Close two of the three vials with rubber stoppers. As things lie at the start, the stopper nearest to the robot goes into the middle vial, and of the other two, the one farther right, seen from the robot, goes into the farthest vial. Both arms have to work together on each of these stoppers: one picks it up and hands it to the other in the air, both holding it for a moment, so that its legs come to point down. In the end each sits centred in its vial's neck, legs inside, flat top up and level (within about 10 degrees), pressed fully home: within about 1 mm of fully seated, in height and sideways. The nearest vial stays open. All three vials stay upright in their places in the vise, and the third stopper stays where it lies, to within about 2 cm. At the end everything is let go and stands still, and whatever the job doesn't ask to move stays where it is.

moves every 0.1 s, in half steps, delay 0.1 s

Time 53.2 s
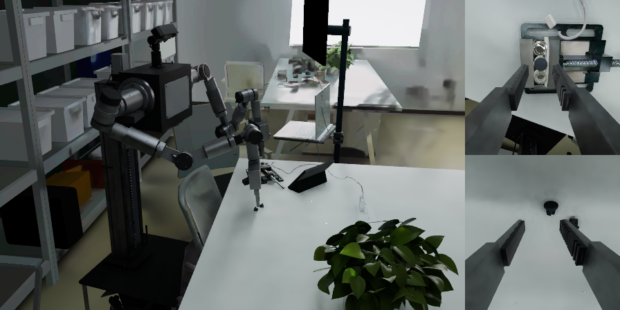C519 R529701674512599504505495600033e458643644 L538688778514599500532496405027e500662815

R499510507
R499510507e507494483
R500510504e509492478
R500506500500498500500
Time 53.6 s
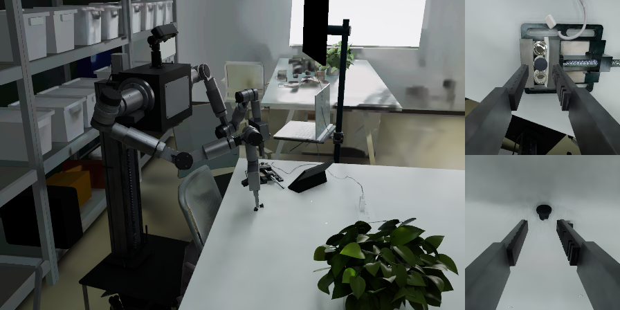C519 R529704676513599504503495600032e458643643 L538688778514599500532496405027e500662815

R499506503
R500506504
R502506504500498500500
R501504502
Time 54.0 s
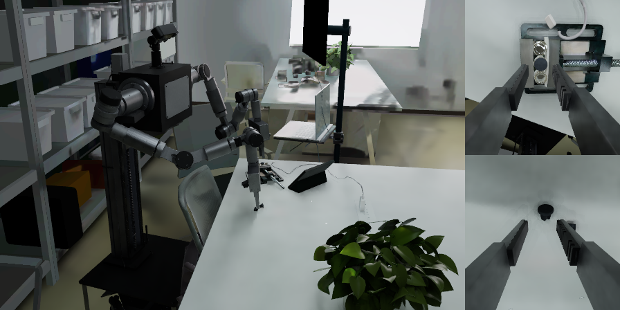C519 R529705675513599504503495600031e458643642 L538688778514599500532496405027e500662815

R500504500e506494486
R501506502e507492483
R501504502
R502504499
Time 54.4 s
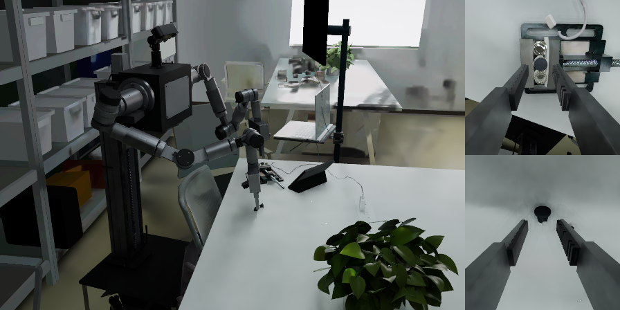C519 R529706677512599504502495600031e459642640 L538688778514599500532496405027e500662815

R500504500
R500504500
R501506502
R501504502
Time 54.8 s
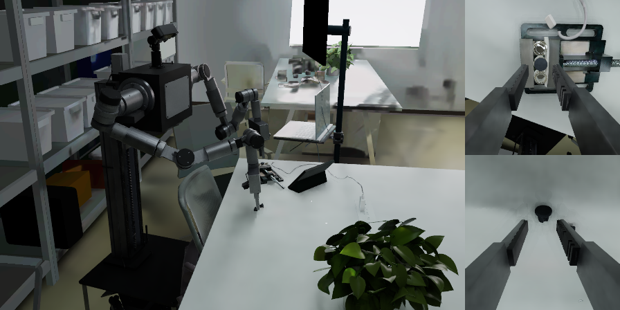C519 R529707676513599504502495600031e459642640 L538688778514599500532496405027e500662815

R500504500e504494491
R501504502e506494490
R502504499
hold
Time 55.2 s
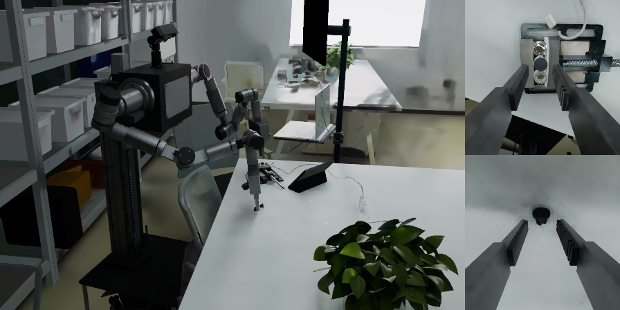C519 R529708677512599505502495600031e459642639 L538688778514599500532496405027e500662815

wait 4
R500502500
R500504500
R500506500
R502506499
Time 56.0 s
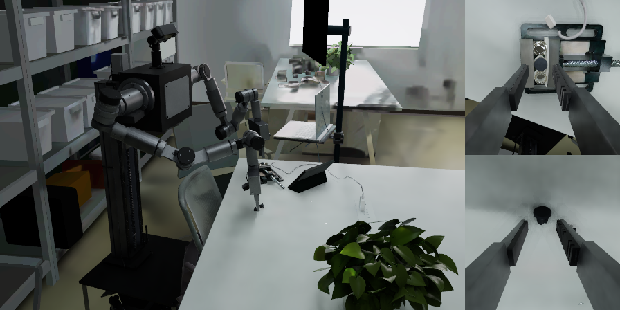C519 R529708677513599504502495600031e459642639 L538688778514599500532496405027e500662815

hold
R501504502500502500494
R501504502500502500494
R500504500
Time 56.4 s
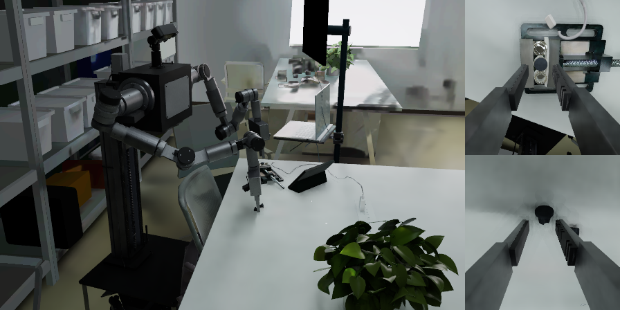C519 R530709676513599504503495600027e459642639 L538688778514599500532496405027e500662815

R500506500
R502506499e505494493
R500502500e505494493
hold
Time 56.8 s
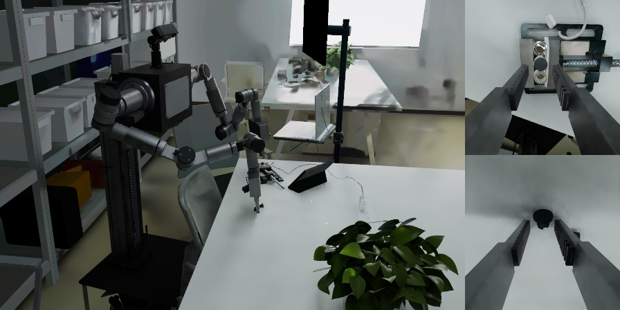C519 R529710677512599505503495600027e460641639 L538688778514599500532496405027e500662815

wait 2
R502498499
R504496500
R504498500
hold
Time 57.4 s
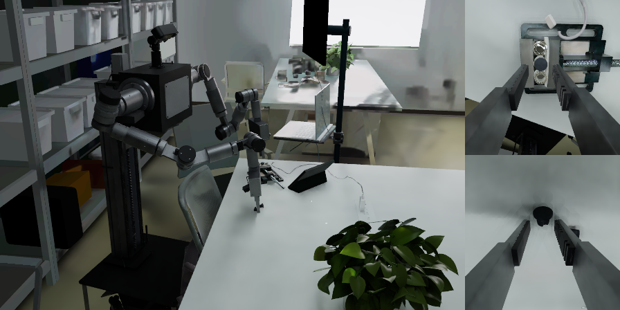C519 R530710676512599504503495600027e460641639 L538688778514599500532496405027e500662815

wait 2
R497500499
R497502499
R497502499
R496502500
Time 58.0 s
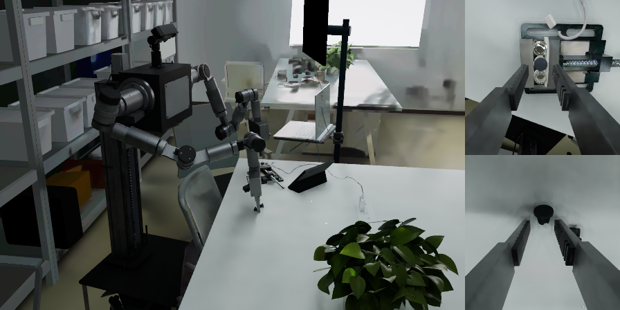C519 R530710677513599505503495600027e460641638 L538688778514599500532496405027e500662815

R496502500
hold
hold
hold
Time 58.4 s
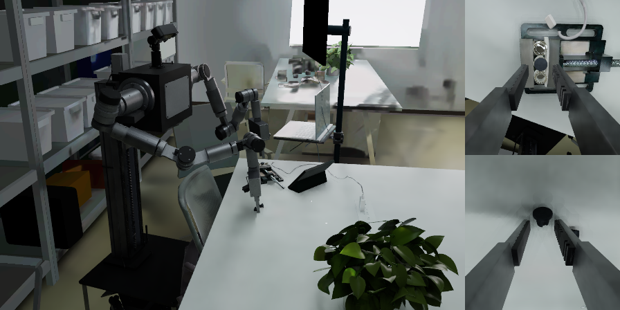C519 R529710677513599505503495600027e460641638 L538688778514599500532496405027e500662815

hold
R499500498500500500474
R500500500500500500474
R500500500500500500484
R500500500500500500491
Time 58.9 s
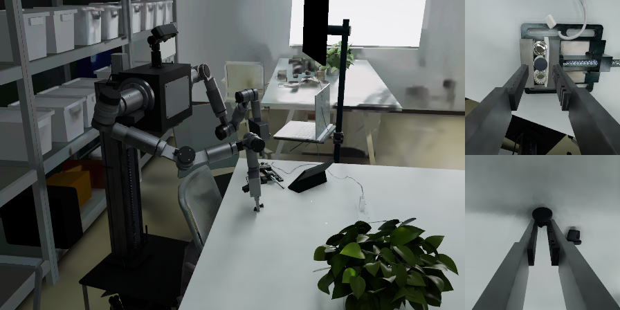C519 R529710677513599505503495600010e460641638 L538688778514599500532496405027e500662815

R500500500500500500491
R500500500500500500491
R500488500
R500476500
R500472500
R500472500
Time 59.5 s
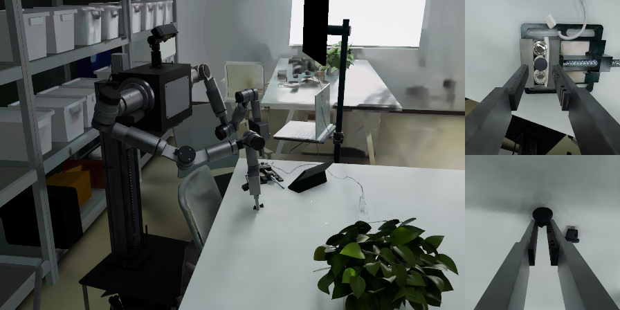C519 R529707676512599504503496600010e460641638 L538688778514599500532496405027e500662815

R500472500
R500484500
R500496500
R500500500
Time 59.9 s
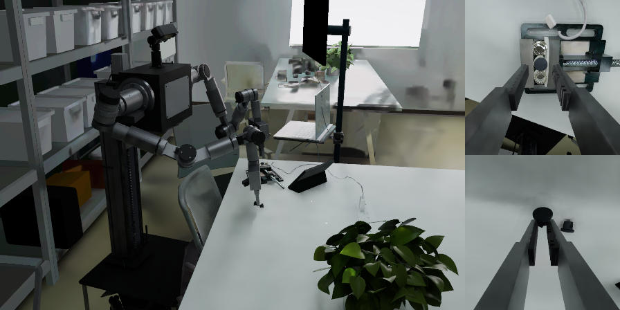C519 R529703676513599504503496600010e461639637 L538688778514599500532496405027e500662815

hold
R501500502e501500502
R499500507502504499492e499502503
R496500513504510500492e496506505
R494500519506514499492e494510505
R493500526508518498492e490514507
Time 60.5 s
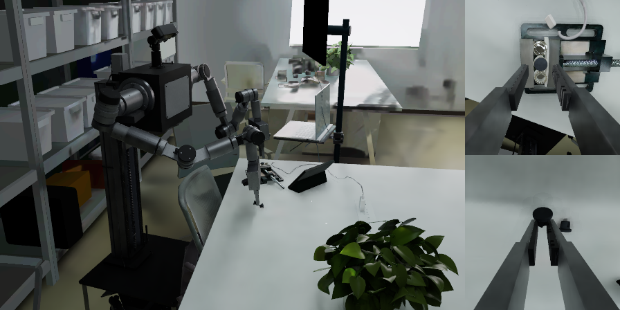C519 R528703678513599506510493599010e460641638 L538688778514599500532496405027e500662815

R491500531511522499492e488516508
R489500535513526498492e485518510
R488498538513530500492e483522511
R487496540516532501492e482522514
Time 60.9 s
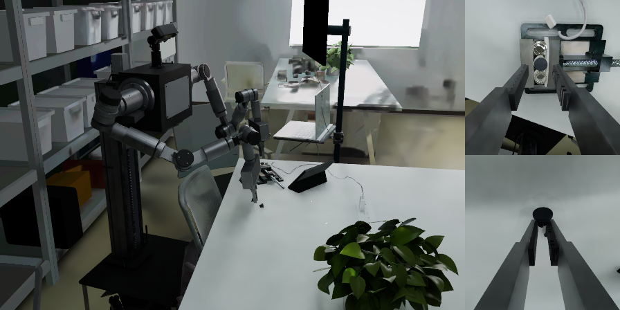C519 R526703686516598512533483593010e457645640 L538688778514599500532496405027e500662815

R488494542518536500492e478524514
R486494543520540499492e476526514
R486490543521542501492e474526515
R486488543524544503492e475524517
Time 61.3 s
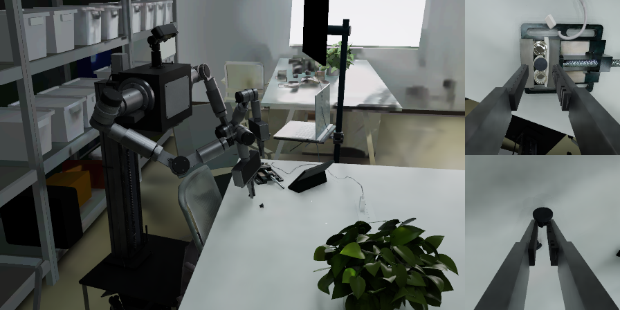C519 R523701694520596520556472578010e452649643 L538688778514599500532496405027e500662815

R487486540524546503492e473526518
R487484536525548505492e472524519
R489480535526548507492e470524520
R490480530528550506492e470524520
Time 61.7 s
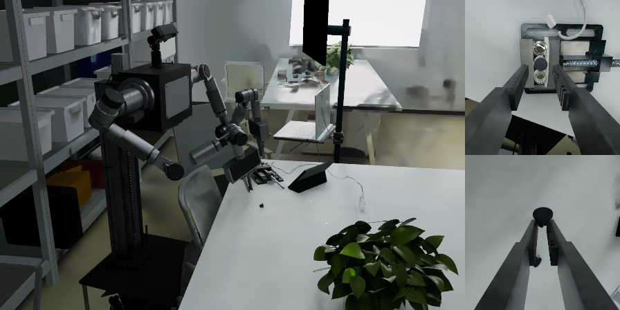C519 R521698702526592529581463546010e447655646 L538688778514599500532496405027e500662815

R490478525529552508492e467524519
R492478520528550511492e468520521
R493478517528550511492e470518520
R493478513528550511492e467520519
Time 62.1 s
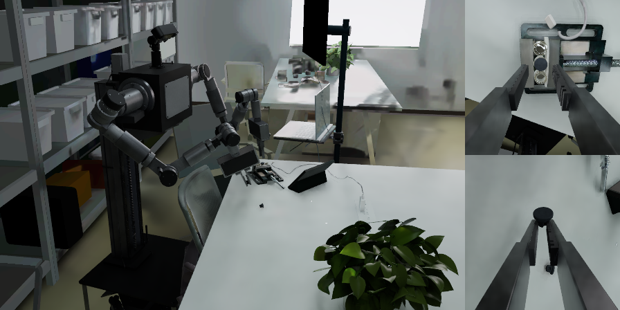C519 R519693706532587536593464504009e440659651 L538688778514599500532496405027e500662815

R494478505528550511492e467518519
R495480503529548512492e468516516
R495482498528546511492e470514515
R495482496526542511492e471512517
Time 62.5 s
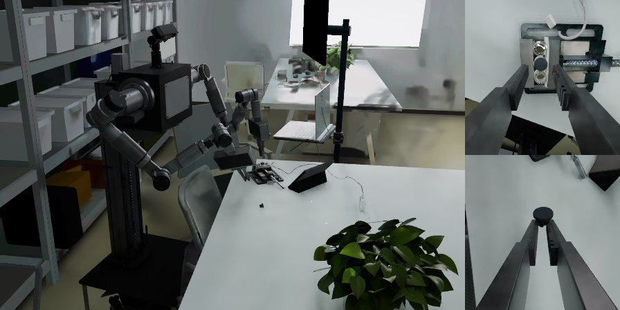C519 R518688707540582540589475463009e434662654 L538688778514599500532496405027e500662815

R496484493524540512492e475510517
R498486492522538511492e478508514
R497488490520532508492e479508511
R497490490517528507492e480508510
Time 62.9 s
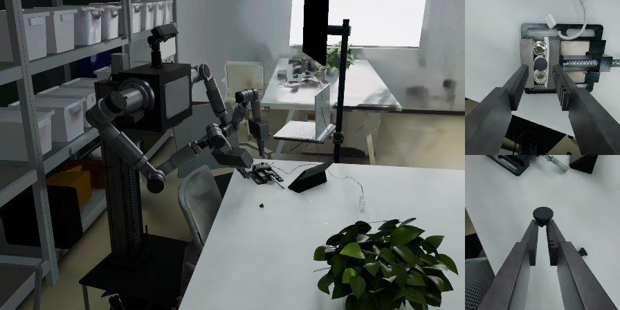C519 R518685705545579542576490436009e429664657 L538688778514599500532496405027e500662815

R498494492515524508492e485504510
R498494492512518505492e488504508
R499496494509514504492e491502505
R499498498504508503492e496500505
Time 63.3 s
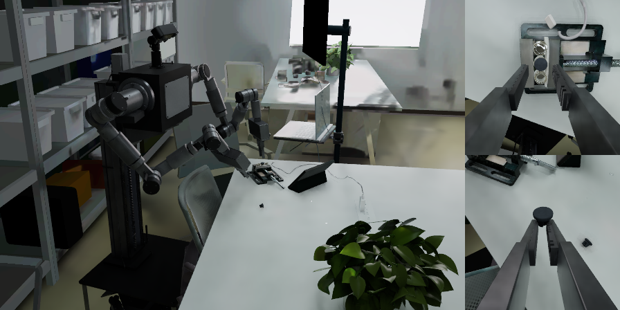C519 R517684704547577542566500425009e426665658 L538688778514599500532496405027e500662815

Re499500503
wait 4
L501500497e503498496
L500500496501504502500e503498496
L500500491501510502500e504498494
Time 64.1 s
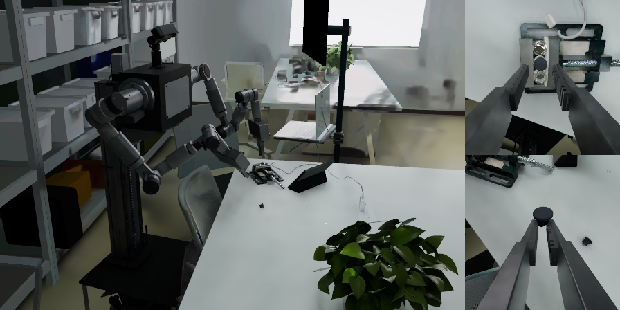C519 R517684704548577542565500424009e426665659 L538689778514599500531496405027e500662815

L502500486501516502500e503498492
L502502481499520503500e504498491
L500502478497524504500e504496491
L501502475500528504500e507496487
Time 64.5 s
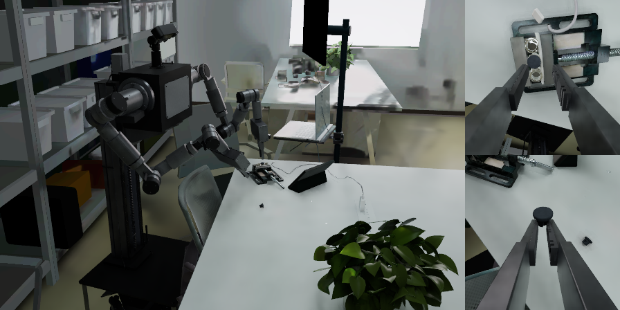C519 R517684704548577542565500424009e426665659 L538689774511599498517496401027e501661813

L501502470500532504500e507494483
L501500466497536504500e507494483
L499500462496540505500e507494483
L500500460496542505500e508492480
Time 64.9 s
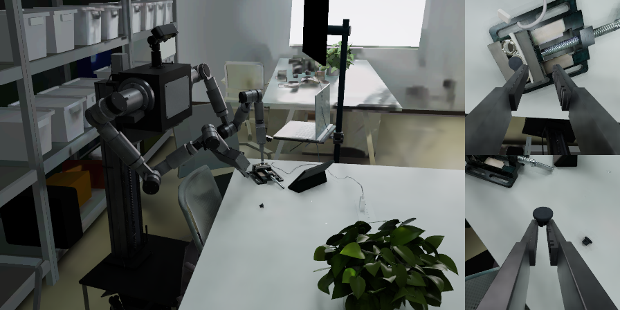C519 R517684704548577542565500424009e426665659 L538689767507600495489495401027e502660809

L499498458496544505500e510492479
L498498456496546505500e511490478
L496498453493550504500e511490477
L495496451490552503500e509490478
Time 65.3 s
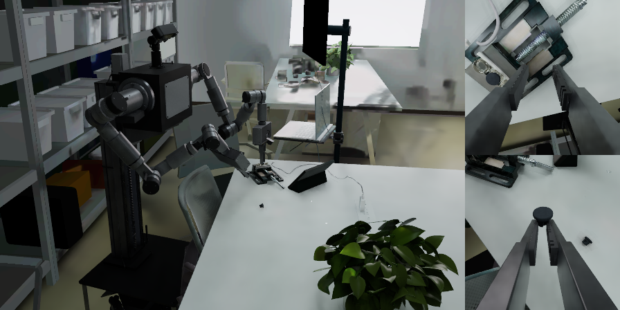C519 R517684704548577542565500424009e426665659 L537689758501599490455491411027e504658805

L494494449490552503500e510488475
L494494449490552503500e511486474
L493492447489554501500e511486474
L492490448487554502500e511486474
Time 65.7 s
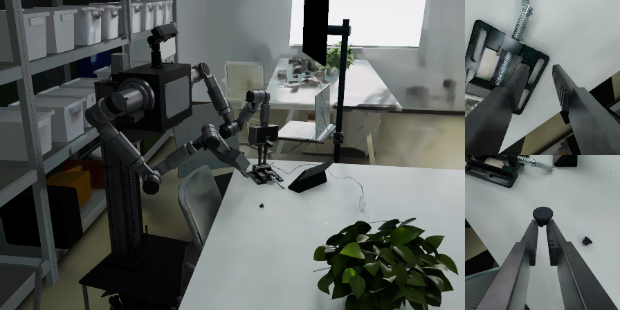C519 R517684704548577542565500424009e426665659 L536688748494598483424485437027e506656800

L489490447487554500500e510486475
L489488447487554500500e510486475
L487486448484554499500e510484475
L487486448484552499500e508484476
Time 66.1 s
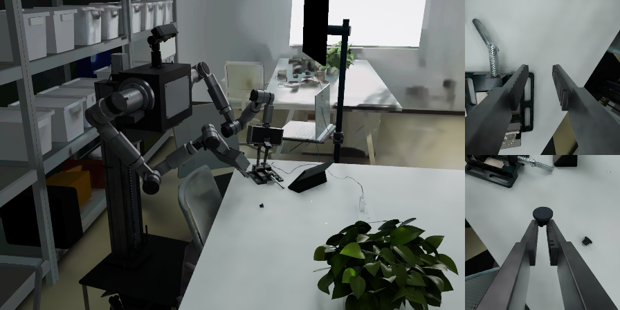C519 R517684704548577542565500424009e426665659 L533686737485596477405480475027e508653795

L485486449484550499500e508484476
L485482449481550498500e508484476
L484482452480548497500e507486478
L484482455480546497500e505486479
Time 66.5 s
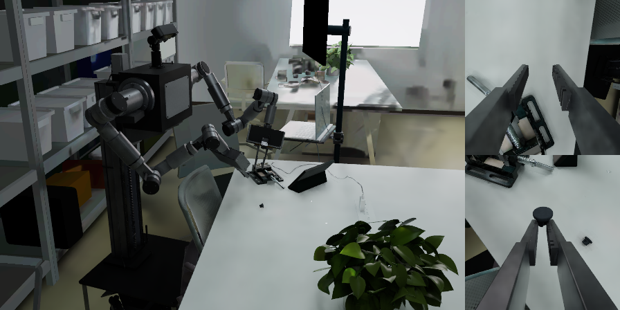C519 R517684704548577542565500424009e426665659 L530683726477593472403481515027e510649790

L483484457482544496500e505484479
L484484459483540497500e505484479
L485482463483538497500e505484479
L486482464482536496500e504486482
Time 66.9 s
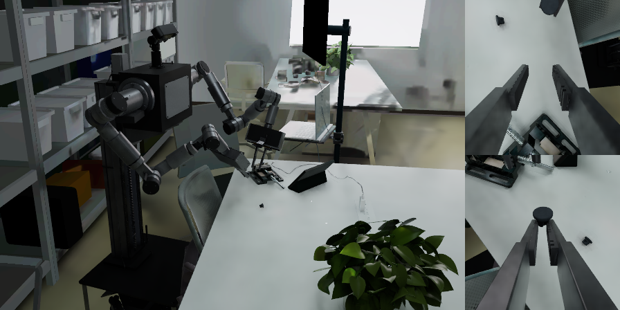C519 R517684704548577542565500424009e426665659 L527679718470590468412487547026e511646786

L485484467482532496500e503488485
L487484471485528497500e503488485
L489486474487526497500e504488487
L488488477487522497500e503490487
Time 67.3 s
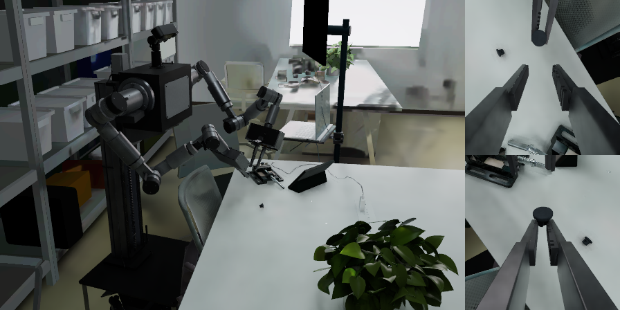C519 R517684704548577542565500424009e426665659 L524676711465587466425496566027e512644783

L490488480490518498500e502492490
L493492486493514499500e503492492
L497494490495510498500e502496495
L497496495496506500500e499498498
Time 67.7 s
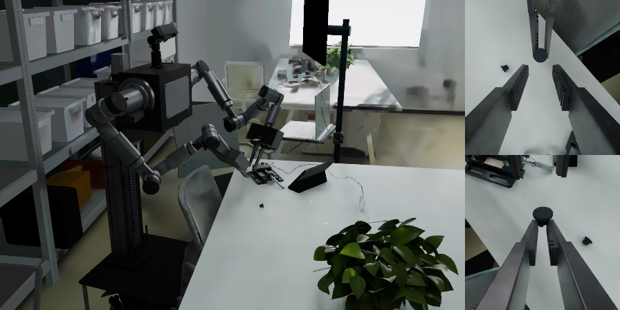C519 R517684704548577542565500424009e426665659 L523675708462585464433501574027e512642781

L498498496e500500500
hold
hold
hold
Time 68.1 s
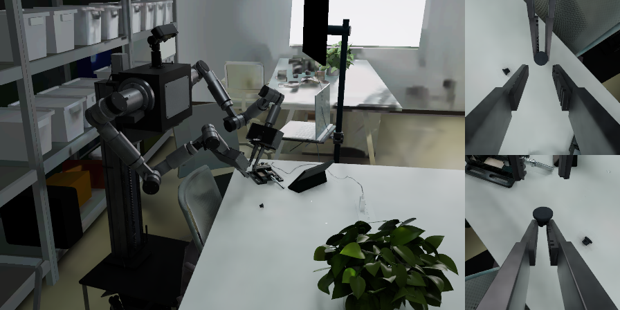C519 R517684704548577542565500424009e426665659 L522674708462585463433502575026e512642781

hold
L496504497
L495508494
L495510494
L495510494
L496506497
L496506497
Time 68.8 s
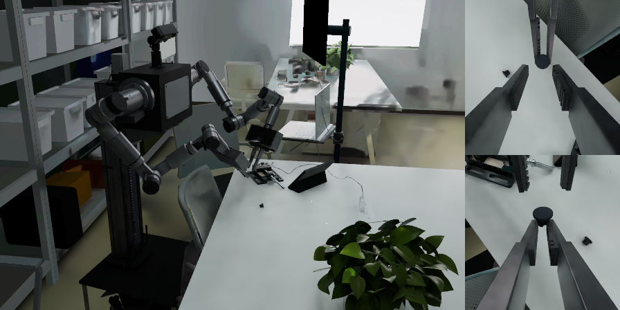C519 R517684704548577542565500424009e426665659 L521676707461585463433502575027e511643780

L496508497
L496508497
L496506497
L496504497
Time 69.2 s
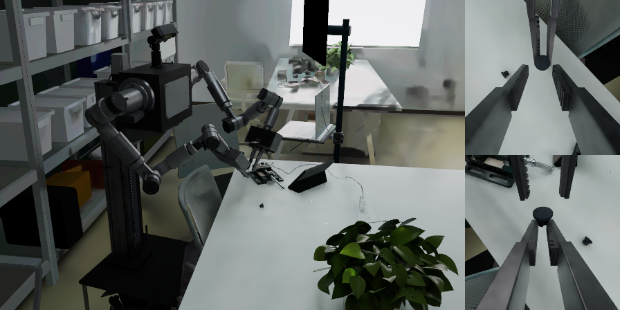C519 R517684704548577542565500424009e426665659 L521677706462585463433502575027e511644780

L496504497
L496504497
L498504496
L499504498
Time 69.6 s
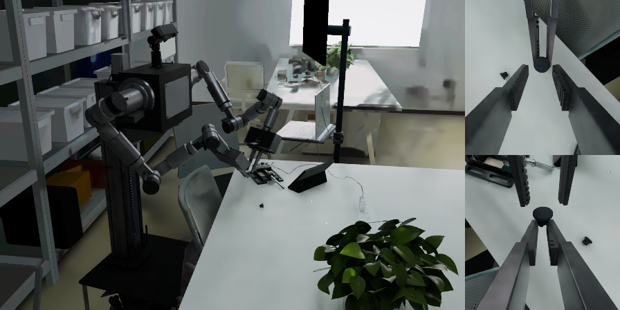C519 R517684704548577542565500424009e426665659 L520678705462585463433502575027e510644780

L497504499
L497504499
L497504499
L498504496
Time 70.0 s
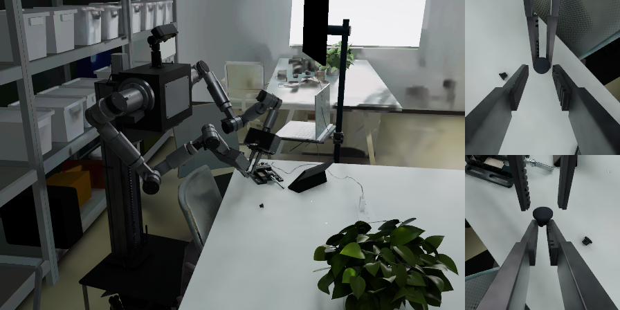C519 R517684704548577542565500424009e426665659 L520679705461585463433502575027e510645780

L498504496
L497504499
L497504499
L496504497
